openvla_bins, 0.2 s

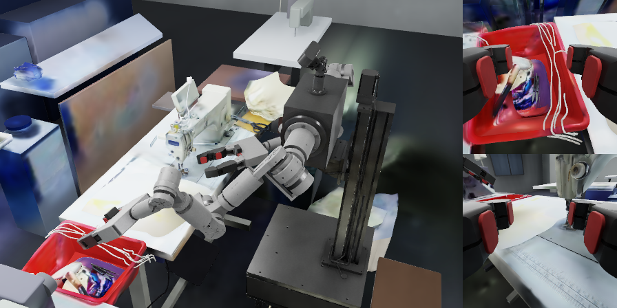R -123 55 1950, -93 29 -21, -33 -46 82, 106. L -483 277 1542, -64 32 70, 53 -48 70, 106. Camera 1363, 0 -83 -56

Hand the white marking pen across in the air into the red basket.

122 115 146 126 144 138 255 128 128 128 128 128 128 255
